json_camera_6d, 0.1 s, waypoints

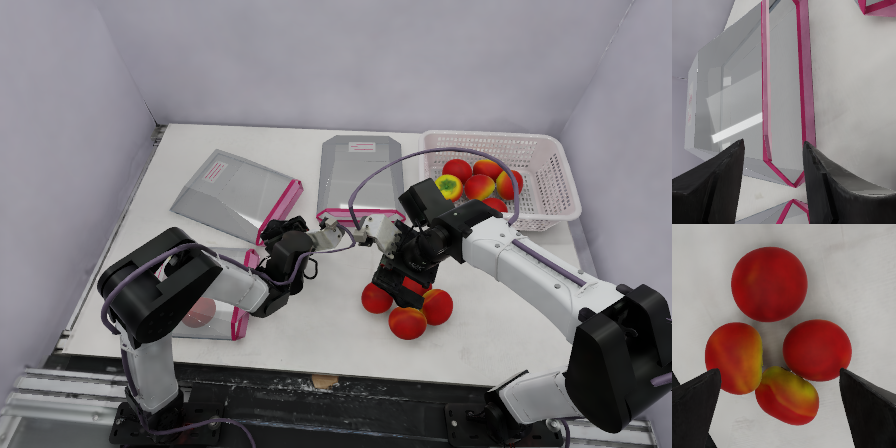R 137 112 800, -36 40 84, 36 -77 53, 87. L -128 12 934, -4 -61 79, 49 68 54, 42. Camera 838, -3 -57 -82
{"right": {"position": [0.137, 0.112, 0.800], "rotation": [-0.860, -0.492, -0.137, 0.357, -0.771, 0.527], "gripper": 0.087}, "left": {"position": [-0.128, 0.012, 0.934], "rotation": [0.871, -0.410, -0.272, 0.491, 0.682, 0.543], "gripper": 0.042}}

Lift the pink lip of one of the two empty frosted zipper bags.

{"right": {"position": [0.138, 0.113, 0.800], "rotation": [-0.859, -0.494, -0.136, 0.357, -0.768, 0.531], "gripper": 0.087}, "left": {"position": [-0.120, 0.009, 0.935], "rotation": [0.867, -0.391, -0.309, 0.498, 0.681, 0.536], "gripper": 0.042}}
